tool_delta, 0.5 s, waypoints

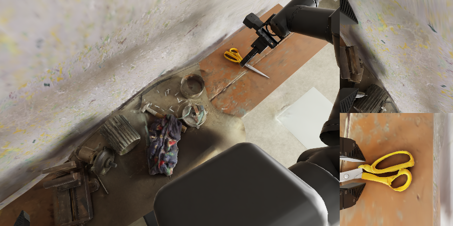R 381 822 530, -16 99 -2, 73 13 67, 41. L -422 533 -93, -6 59 80, 100 -2 9, 108. Camera 839, 0 95 30, 100 0 0

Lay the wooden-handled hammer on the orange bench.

R499498490501500500503
